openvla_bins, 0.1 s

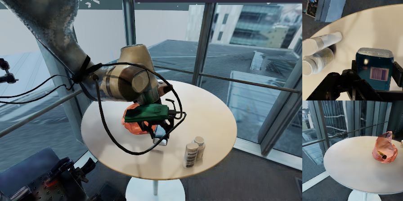R 36 137 576, 26 85 46, -94 11 31, 58. Camera 548, -1 -85 -53

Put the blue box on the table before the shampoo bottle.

130 132 123 128 124 126 50
